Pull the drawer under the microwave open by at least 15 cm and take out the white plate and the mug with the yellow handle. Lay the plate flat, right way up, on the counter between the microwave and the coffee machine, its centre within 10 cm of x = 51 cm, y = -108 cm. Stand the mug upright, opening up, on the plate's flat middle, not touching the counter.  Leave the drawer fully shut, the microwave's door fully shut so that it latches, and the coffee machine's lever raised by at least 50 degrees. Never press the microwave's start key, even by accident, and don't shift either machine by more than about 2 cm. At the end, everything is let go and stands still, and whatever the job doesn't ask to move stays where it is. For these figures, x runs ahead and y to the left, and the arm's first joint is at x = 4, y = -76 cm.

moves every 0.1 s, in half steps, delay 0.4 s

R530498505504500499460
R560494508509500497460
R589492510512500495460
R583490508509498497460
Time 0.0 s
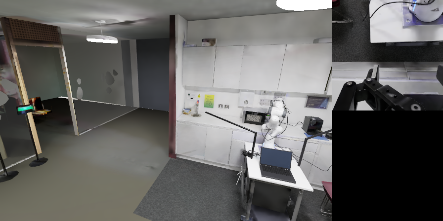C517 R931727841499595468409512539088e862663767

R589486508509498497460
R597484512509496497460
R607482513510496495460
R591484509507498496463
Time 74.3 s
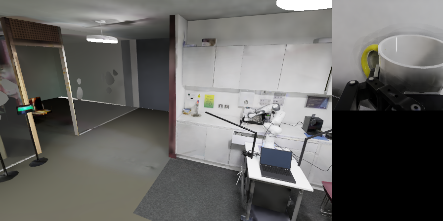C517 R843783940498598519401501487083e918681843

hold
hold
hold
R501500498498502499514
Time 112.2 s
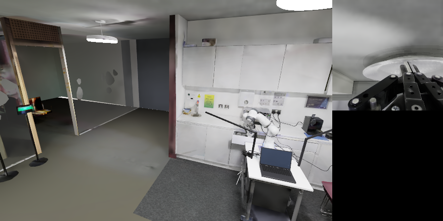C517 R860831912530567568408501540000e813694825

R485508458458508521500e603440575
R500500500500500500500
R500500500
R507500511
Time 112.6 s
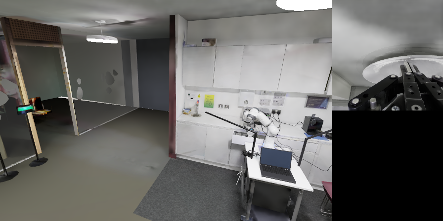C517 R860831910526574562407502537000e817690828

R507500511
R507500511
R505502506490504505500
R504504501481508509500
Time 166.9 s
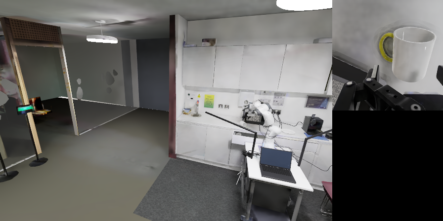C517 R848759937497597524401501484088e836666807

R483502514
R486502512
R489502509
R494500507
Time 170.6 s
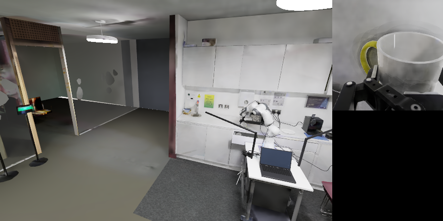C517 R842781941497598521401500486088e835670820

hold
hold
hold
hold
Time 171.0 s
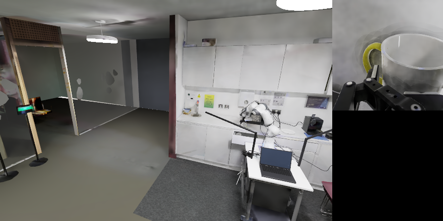C517 R843782941497597523401500485088e834670820

hold
hold
hold
hold
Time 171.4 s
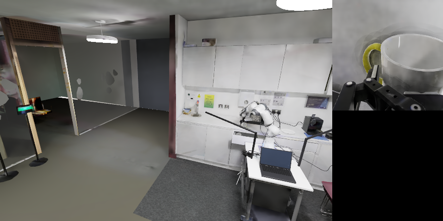C517 R843782941498597523401501485088e833671820

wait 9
R501500498499500502460
R501500498499500502460
R501500498499500502460
R501500498499500502460
R501500498499500502460
R501500498499500502460
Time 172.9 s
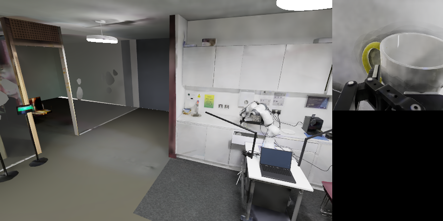C517 R843782941498597524401501485084e833671820

hold
hold
hold
hold
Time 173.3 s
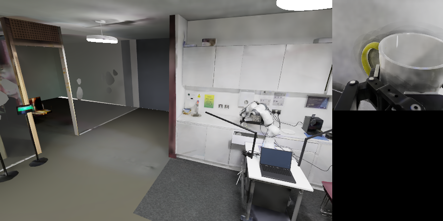C517 R843782941498597524401501485083e833671820

R502474494
R503446490
R515420469
R528404450
R541400427
R552404411
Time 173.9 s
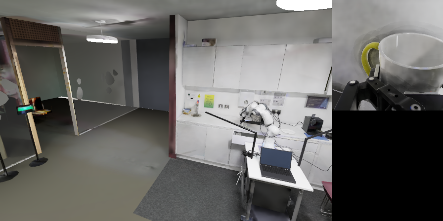C517 R844781941497597524401501485083e834670818

R537434432
R523460457
R510478480501498490490
R507484492500498487490
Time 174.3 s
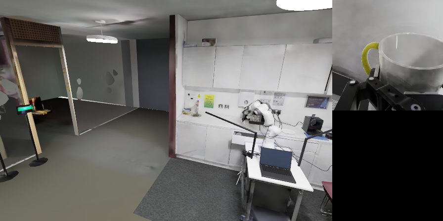C517 R848767934495597524401499485083e838666809

R507484496502498488490
R507482498501498490490
R504482499500500492490
R502486499500500494490
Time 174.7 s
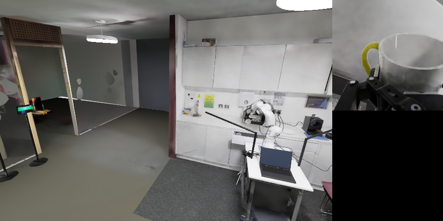C517 R851763928492597523401496486083e840664801

R501490502
R499494504
R499496504
hold
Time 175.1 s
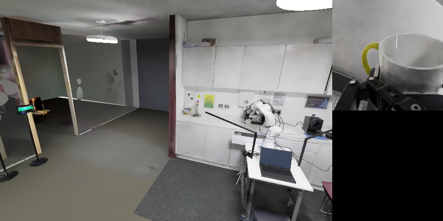C517 R852762927496597523401500485083e838665800

hold
hold
R497502503
R497504503
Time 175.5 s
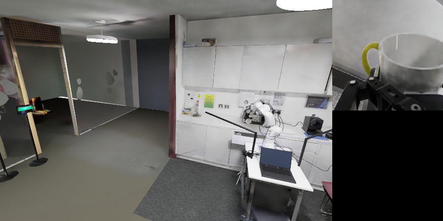C517 R852761927498597523401502484083e837666799

R522500484491494495490
R546496464483488487490
R557494455482486484490
R567490449479482481490
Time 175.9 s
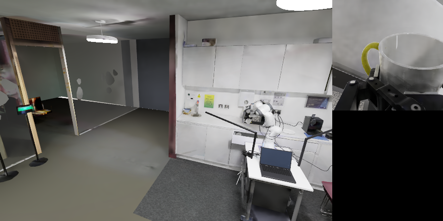C517 R853760927498597523401501485083e837665799

R572488442477478479490
R569486445479478479490
R571486444478478477490
R574486441476476476490
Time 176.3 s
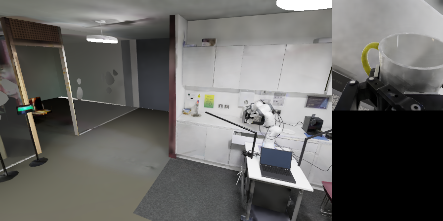C517 R858760923502599515402505482083e838665799

R569486443478478477490
R572486442478478477490
R572484440476476476490
R570488441477478479490
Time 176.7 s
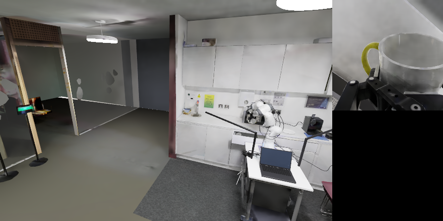C517 R868759914511599503405511472083e838665799

R572488440475476478490
R578490436474476476490
R573492438475478478490
R577494439475476478490
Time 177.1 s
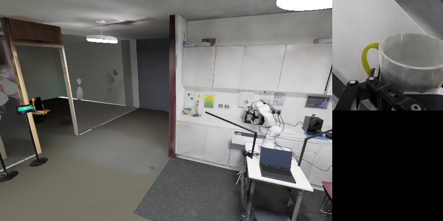C517 R879757906522597492409517463083e836666798

R581494439473476477490
R575494443475476478490
R581494445475478478490
R585494446473476477490
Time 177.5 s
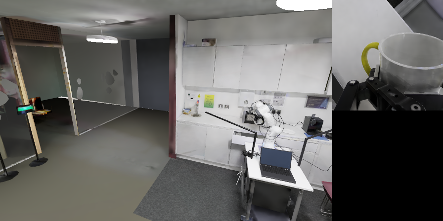C517 R889755898533593483415521452083e835667798

R582496449473478479490
R587498453475478480490
R590502458475478480490
R590504464477478480490
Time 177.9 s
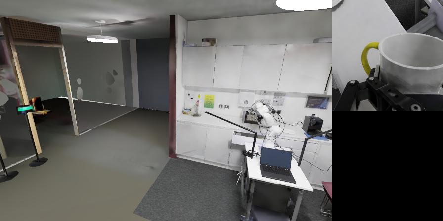C517 R901754891544586475422524442083e833668798

R594508472479476481490
R597510477479476481490
R601510478479476481490
R601512482478476483490
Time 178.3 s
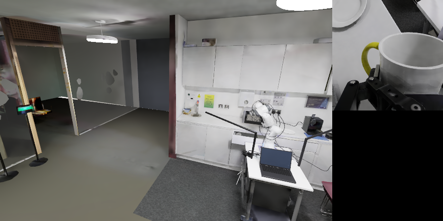C517 R913753884554578468428523434083e832669800

R603512485478478483490
R602514489477478485490
R575514493483482489490
R575518495482482490490
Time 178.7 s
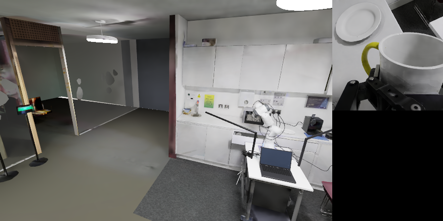C517 R927753880563569465435522427083e832669804

R576518496480480490490
R589520495479478487490
R573522495481482492490
R575522493481482492490
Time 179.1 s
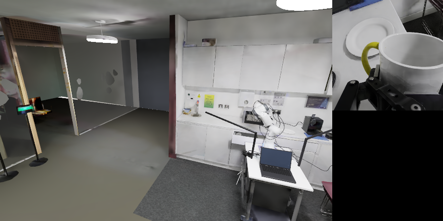C517 R942753878571560463441521422083e832670811

R576522496481482492490
R587522497478480489490
R570522496481484492490
R573520493482486490490
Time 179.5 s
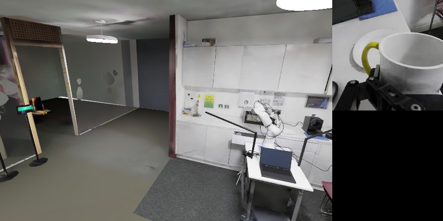C517 R954753877577552463448518417083e833671819

R576516496483484487490
R586512499482482484490
R570510498483486487490
R574512497483486487490
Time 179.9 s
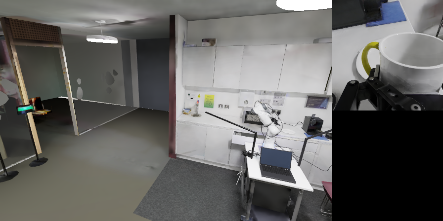C517 R966755876581546464453513412083e836672827

R578512498482486484490
R590512500480484482490
R571512498484486485490
R573522495483488487490
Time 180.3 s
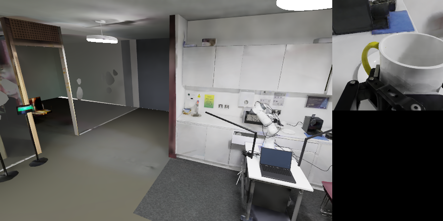C517 R978756874585539465459509409083e839676837

R566530497485488487490
R564534496484488489490
R549532496488490490490
R539534495492494493490
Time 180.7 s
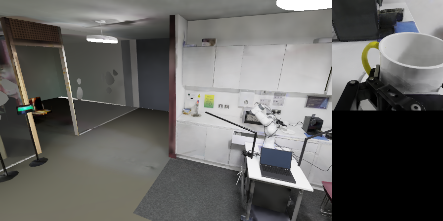C517 R989756873589531467464505407083e841683848

R526536497495494496490
R520538497497496497490
R518538497
R516536496
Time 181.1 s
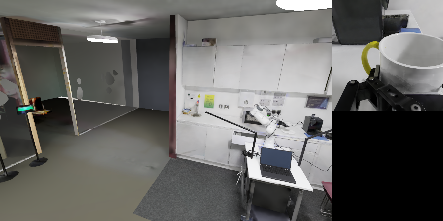C517 R998759872592525469468501405083e844691857

R514534496
R514534494
R514534494
R512532493
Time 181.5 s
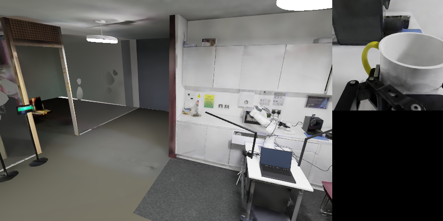C517 R999762872592523469468501405083e845697862

R510526495
R506522495
R503518497
R501518498
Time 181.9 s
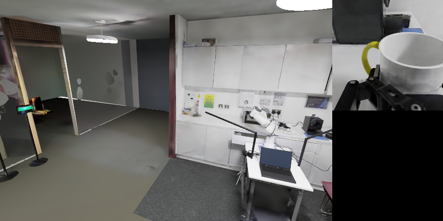C517 R999765871593522469469501405083e846700864

R501516496
R502510494
R500506494
R499502496
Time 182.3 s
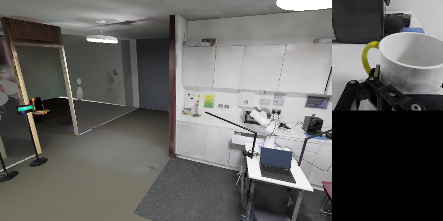C517 R999766871593522470469500405083e847701865

hold
R496500499
R496500499
R496500499
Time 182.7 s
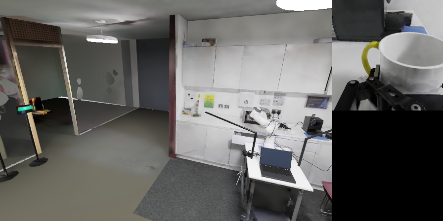C517 R999768871593522471470500405083e847703867

R496500499
hold
hold
hold
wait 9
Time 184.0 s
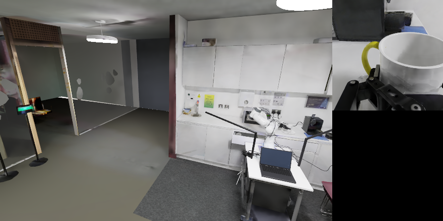C517 R999768871593523471470500405083e847704867

R501496498
R501496498
R501506498
R500514500
